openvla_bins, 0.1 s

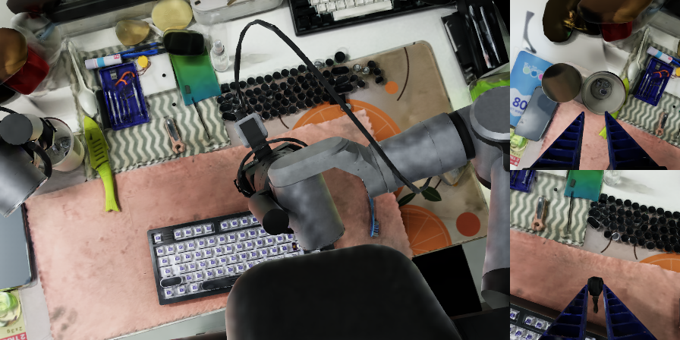R 12 -17 1050, -24 -24 94, 86 -50 9, 22. L -365 -37 945, -24 -13 96, 76 -64 10, 29. Camera 1113, 0 -16 -99

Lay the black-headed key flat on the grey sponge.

139 127 128 129 129 137 0 128 128 128 128 128 128 72
